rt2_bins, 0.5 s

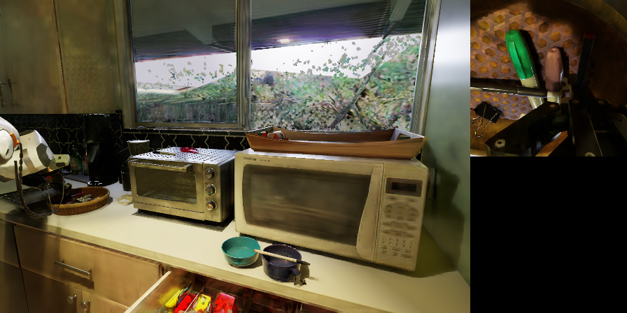R 606 619 51, 40 15 -90, -15 98 9, 7. Camera 33 -602 438, 86 48 -18, 48 -87 -1

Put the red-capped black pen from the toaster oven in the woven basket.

0 130 129 118 128 128 127 255
